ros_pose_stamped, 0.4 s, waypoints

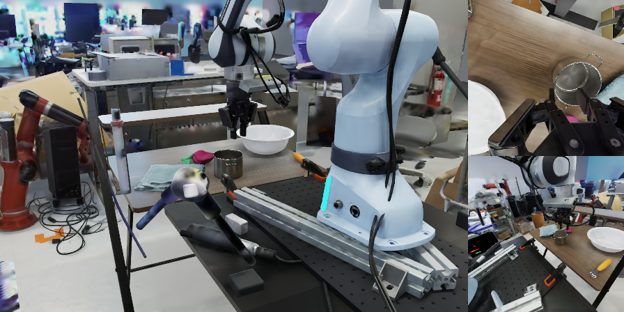R 517 24 128, -1 1 -100, -34 94 1, 38. Camera -597 546 493, 86 -39 -33, -41 -91 0
pose: {position: {x: 0.5170, y: 0.0236, z: 0.1279}, orientation: {x: 0.170, y: -0.985, z: -0.006, w: 0.003}}
gripper: {position: 0.0381}

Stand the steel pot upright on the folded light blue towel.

pose: {position: {x: 0.5285, y: 0.0176, z: 0.0584}, orientation: {x: 0.178, y: -0.984, z: -0.002, w: -0.001}}
gripper: {position: 0.0376}
